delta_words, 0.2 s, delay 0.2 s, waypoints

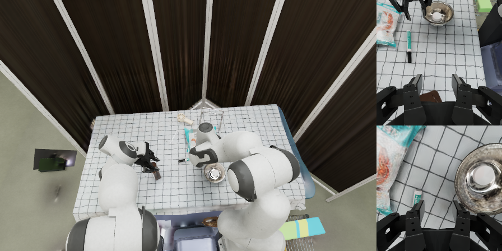R 64 1145 557, 0 100 0, 41 0 -91, 43. L -195 1028 462, 58 81 4, 8 -1 -100, 45. Camera 1234, -2 82 57, 100 2 0

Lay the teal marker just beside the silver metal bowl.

R left 22 down 1 away 20 cw 8 open 1 L up 1 tipright 1 close 1
